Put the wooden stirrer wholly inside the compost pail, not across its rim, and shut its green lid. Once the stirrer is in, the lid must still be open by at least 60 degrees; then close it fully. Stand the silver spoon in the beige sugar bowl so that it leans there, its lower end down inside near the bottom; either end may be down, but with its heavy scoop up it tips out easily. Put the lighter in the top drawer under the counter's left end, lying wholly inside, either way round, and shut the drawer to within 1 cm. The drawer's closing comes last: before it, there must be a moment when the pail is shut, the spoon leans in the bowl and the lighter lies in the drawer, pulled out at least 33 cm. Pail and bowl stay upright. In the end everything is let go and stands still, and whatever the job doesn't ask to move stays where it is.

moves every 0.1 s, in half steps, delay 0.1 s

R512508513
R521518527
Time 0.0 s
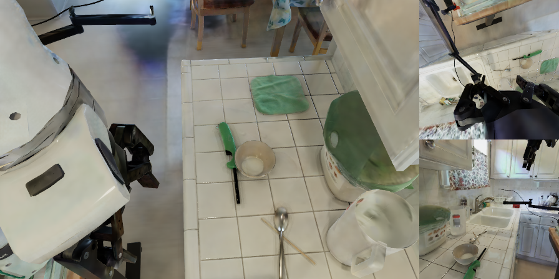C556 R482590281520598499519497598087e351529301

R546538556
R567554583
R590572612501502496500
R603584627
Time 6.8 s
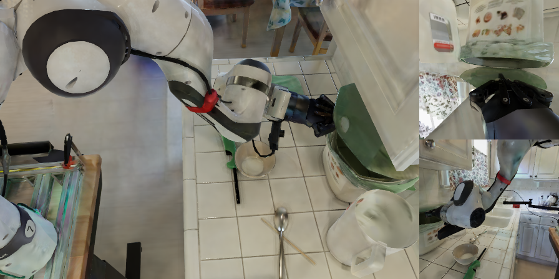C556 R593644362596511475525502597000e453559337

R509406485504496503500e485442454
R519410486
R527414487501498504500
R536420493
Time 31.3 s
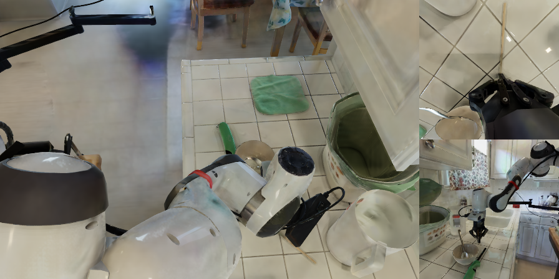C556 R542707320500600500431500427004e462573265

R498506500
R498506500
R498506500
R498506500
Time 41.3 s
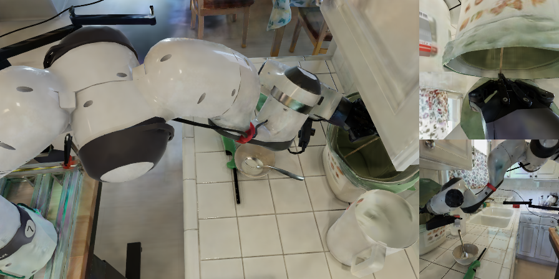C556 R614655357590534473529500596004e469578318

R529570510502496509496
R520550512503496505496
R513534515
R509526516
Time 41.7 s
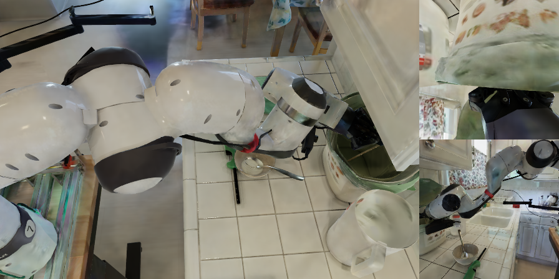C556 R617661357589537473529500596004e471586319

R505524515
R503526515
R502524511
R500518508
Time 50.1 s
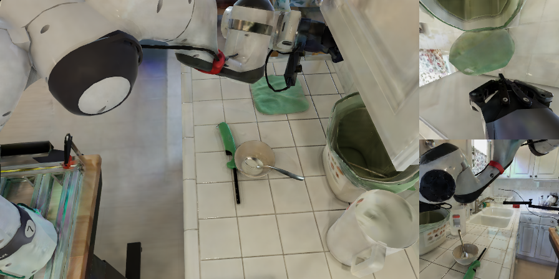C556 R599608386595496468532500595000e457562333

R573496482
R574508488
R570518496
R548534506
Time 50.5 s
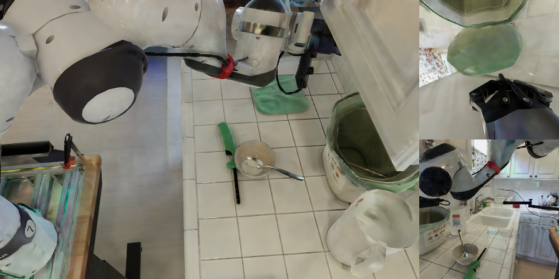C556 R606607382595496468532499595000e459564332

R528544514499496504500
R507550516502496513500
R489554514504496519500
R475566511507498526500
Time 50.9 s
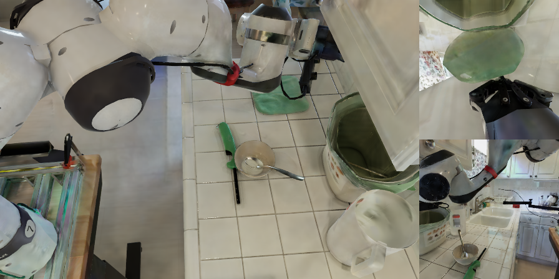C556 R607611382595498468532500595000e460567332

R462580507510498533500
R462580498511498537500
R465572491512498541500
R473568480513498546500
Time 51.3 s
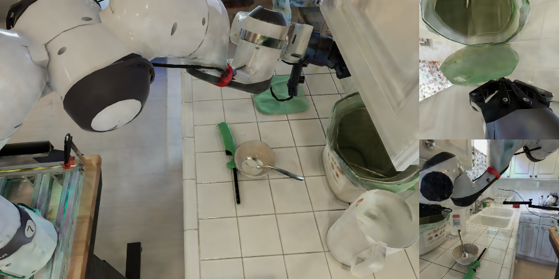C556 R602623383594514469532500595000e460565330

R478566475515498548500
R487576465515498546500
R492588458514498544500
R499594455513498539500
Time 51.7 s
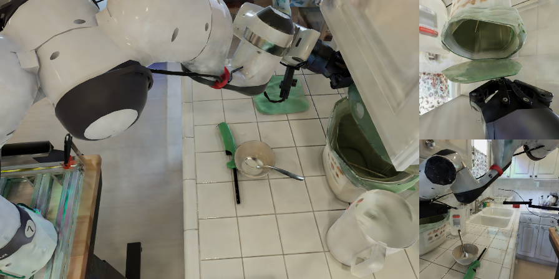C556 R600632378589535470532500595000e461563324

R505598456511498535500
R511590465511498527500
R515584475510498522500
R517574485509498518500
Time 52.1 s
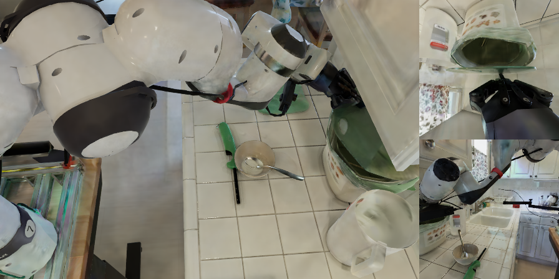C556 R600644370584547472531501595000e463564320

R518562493507500514500
R518542504506500509500e513536509
R518528510507500507500
R518520512505498505500
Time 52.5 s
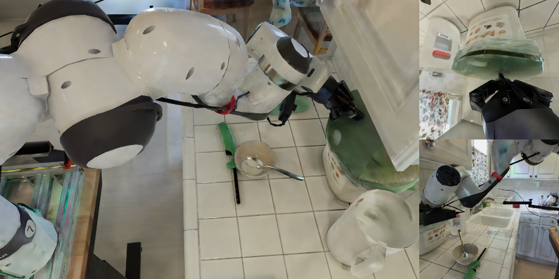C556 R600650368581551472532502595000e465566318

R518514510505498505500
R516514509
R517514507
R517510507
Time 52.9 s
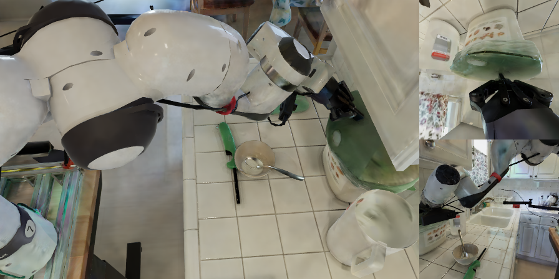C556 R601651368580553473531501595000e465567318

R513506507
R509502506
R503502505
hold
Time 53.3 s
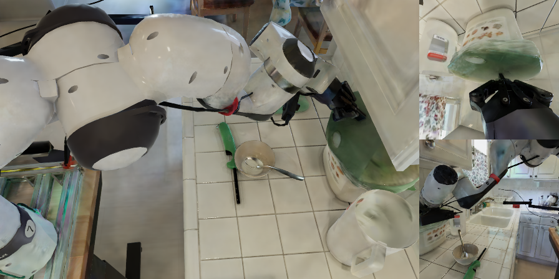C556 R602651369580553474531500595000e466569319

R498504500
R498504498
R498504498
R498504498
R498504498
R498504498
R498504498
R498504498
R487488502
R476472505
R461458511
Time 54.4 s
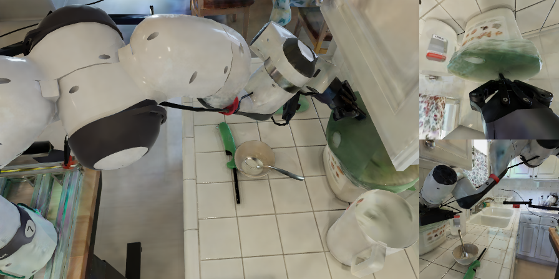C556 R602651370580553474531500595000e465569319

R446442516
R431442519
R419446516
R394470520
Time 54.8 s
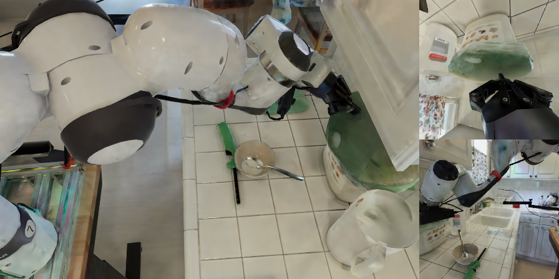C556 R597648374580555476529500596000e463564320

R373490523497504495500
R343508532497506493500
R323512538498504491500
R312512542496502489500
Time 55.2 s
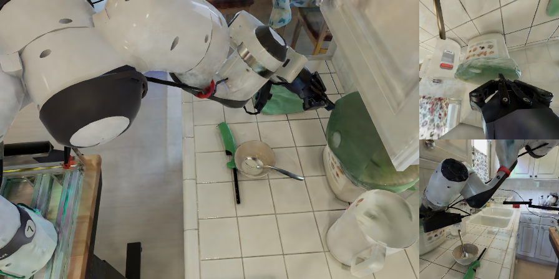C556 R579655382578558477529500596000e459557322

R310508541496500489500
R313506538496500487500
R317506539498498487500e428434532
R321506539498496487500e432442535
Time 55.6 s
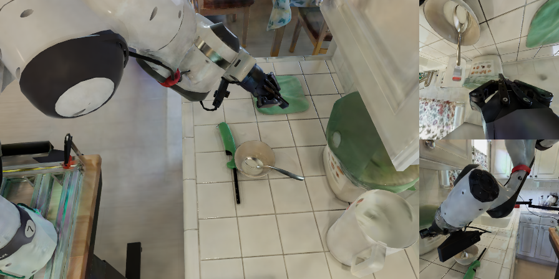C556 R551665392577560477528501596000e452552328

R325508540500494488500
R327510539500494488514
R331514541502494488512
R332516544502494490540
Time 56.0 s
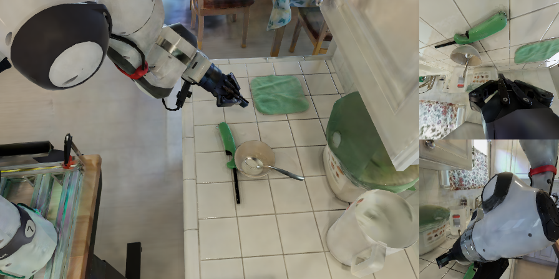C556 R524674401577560480524501597012e446549335

R335520548504492491534
R340528554504492493534
R343538558503492495525
R349552561505492497515
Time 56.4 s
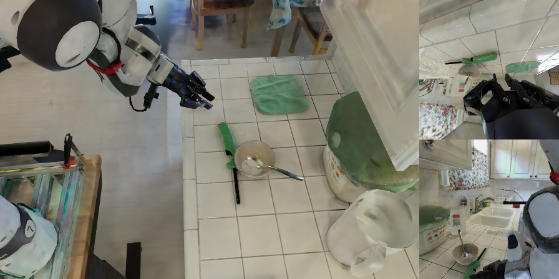C556 R498682410578561485518501598042e442551343

R354562567505490497505
R370574570504488499500
R387580575506488501500
R414588583506488501500
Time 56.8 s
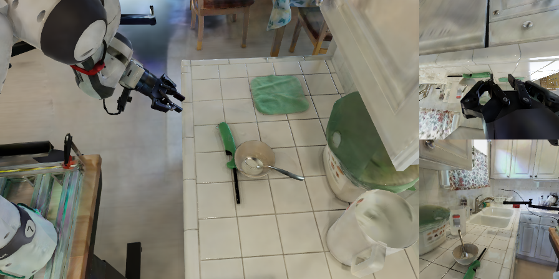C556 R475696418575565490511502599047e440560352

R438594587508486502500
R463606593508484502500
R479620596508482502500
R495626597507482504500
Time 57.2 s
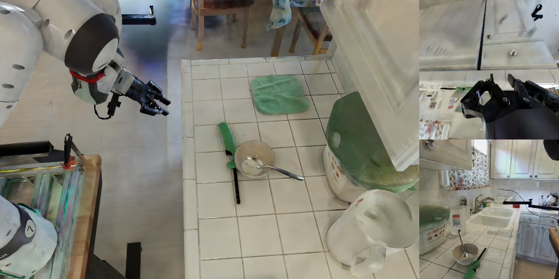C556 R465713428572569496503503600047e440574360

R505626599505480507500
R513600588505482505500
R517574579505484503500
R514536562506488499500
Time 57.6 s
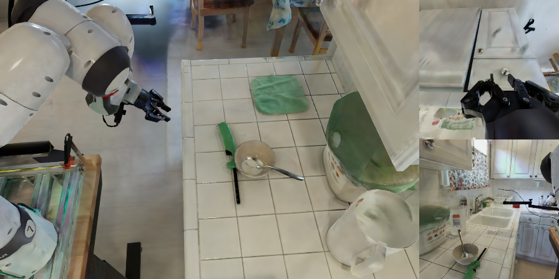C556 R464733436568573501496503600047e440590365

R510506551507490497500
R508486542507492495500
R507476538507494493500
R507474534505494493500
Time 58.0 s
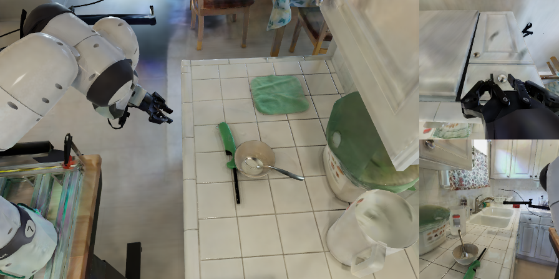C556 R465737439567574502495503600047e440596366

R506474530505494493500
R504478523505496495500
R504482513
R501486504
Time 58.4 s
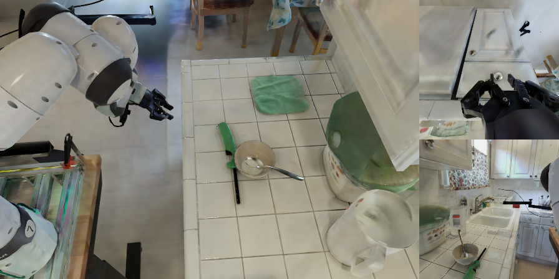C556 R465735443569572505492501600047e439596366

R502488500
R500490498
R501492496
R499494494
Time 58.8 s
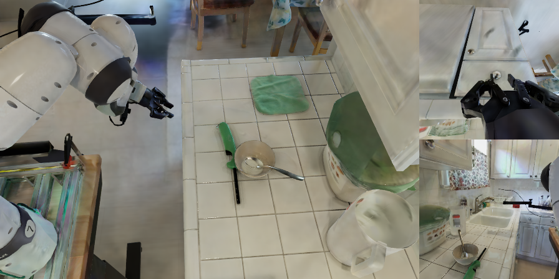C556 R465734444569572506492500600047e439595366

R500496492
R498498491
R500498492
R499500494
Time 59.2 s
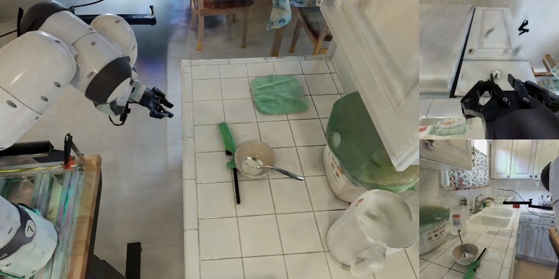C556 R465734443569572505492500600047e439595366

R501500496
hold
hold
hold
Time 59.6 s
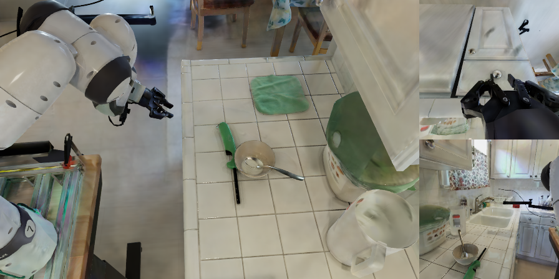C556 R465734443569572505493500600047e440595366

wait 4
R515510499
R529518500
R547530499
R559544502
R556554507
R546562513
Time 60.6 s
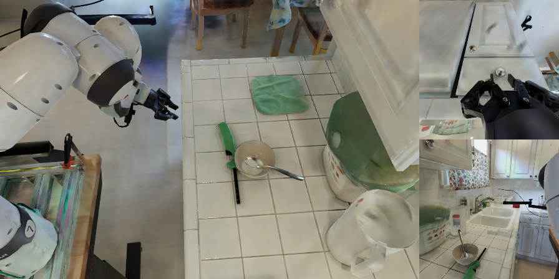C556 R473735441571571504495500600047e441596365

R531558517499494504500
R523554519497494504500
R515542517497494504500
R509534518497494504500
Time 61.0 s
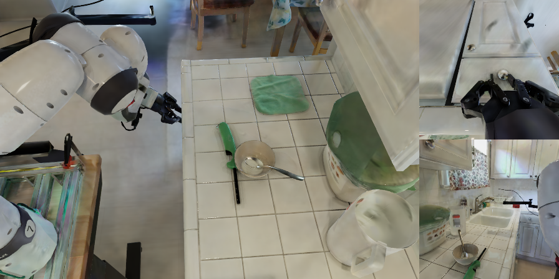C556 R476739441570571504495499600047e442600364

R507530516497494504500
R505528513497494504500
R504526513497494504460
R502526511497494504460
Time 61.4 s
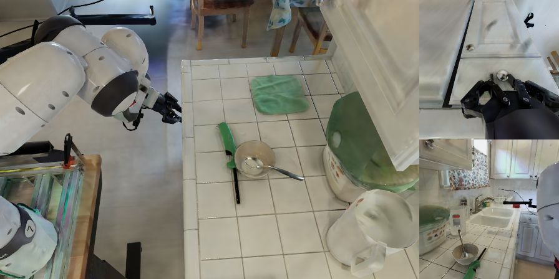C556 R477740442570571504494499600044e442601364

R502524509498496502460
R505522497498498502466
R505522495498498500468
R505522495498498500467
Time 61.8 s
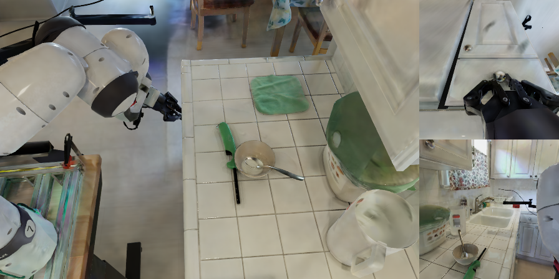C556 R477740443569572506493499600032e442602364

R505522495498498500467
R505522495
R505522495
R505522495
R505522495
R505522495
R505522495
R505522495
R505522495
R505522495
R505522495
R505522495
R505522495
R505522495
R505522495
R505522495
R505522495
R505522495
R493522495
R479522494
R455522493
R431522490
R394522489
R364522487
R334522483
